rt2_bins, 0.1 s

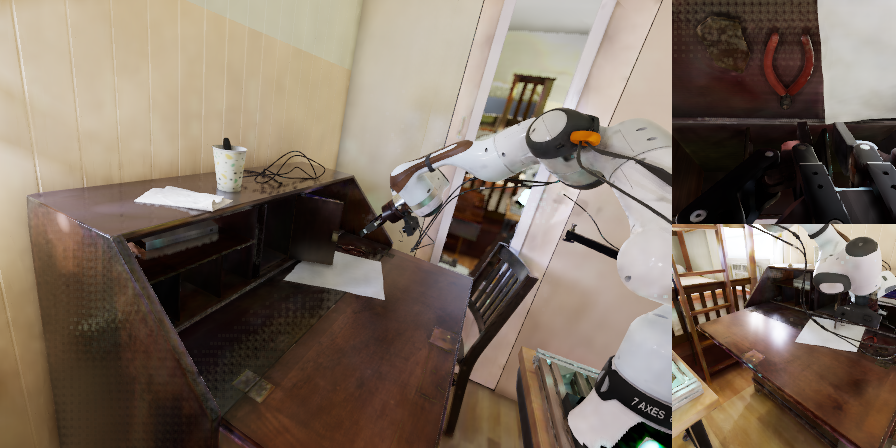R 641 -508 95, 63 -1 -78, 1 100 0, 22. Camera 353 589 505, 32 -89 -33, -90 -39 17

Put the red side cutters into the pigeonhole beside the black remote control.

0 128 128 128 128 128 128 188
